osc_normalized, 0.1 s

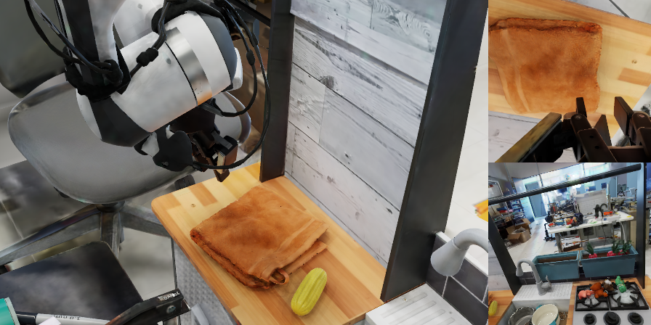R 521 405 136, 31 10 -95, -31 95 -1, 35. Camera 186 -313 706, 39 72 -58, 88 -48 0

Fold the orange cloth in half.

[0.002, 0.003, 0.000, 0.000, 0.000, 0.000, 0.20]
